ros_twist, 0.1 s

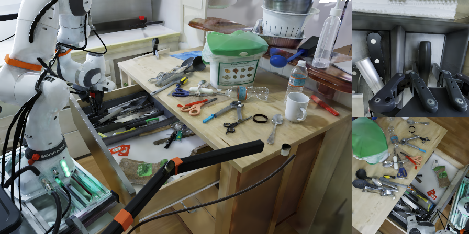R 384 314 -165, -3 17 -99, 24 96 15, 39. Camera -248 -829 594, 62 57 -54, 67 -74 0

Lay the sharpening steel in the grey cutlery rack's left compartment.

twist: {linear: {x: 0.002, y: -0.022, z: 0.110}, angular: {x: 0.00, y: 0.00, z: 0.00}}
gripper: {position: 0.039}
